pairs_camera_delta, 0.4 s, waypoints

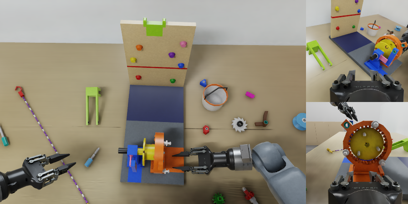R 76 203 868, -97 10 24, 1 -90 44, 37. L -245 169 747, 68 -18 71, 67 55 -50, 36. Camera 913, 0 -45 -90

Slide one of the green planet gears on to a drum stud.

R: position x=+21 y=+42 z=-31 rotation rx=+1.3 ry=+6.7 rz=-11.3 grip=-5 | L: rotation rx=-0.1 ry=+0.1 rz=-0.1
